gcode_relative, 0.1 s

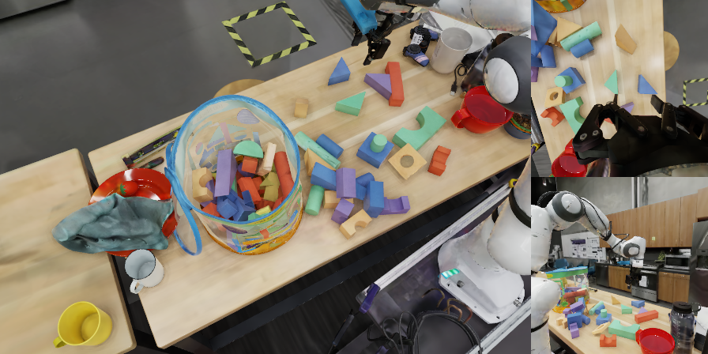R 593 -116 168, 3 19 -98, 96 -28 -2, 74. Camera 83 585 1030, 36 -26 -89, -59 -81 0

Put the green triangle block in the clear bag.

G91 G1 X-8.5 Y3.4 Z-16.5 A-2.1 B0.6 C0.7 S74.2
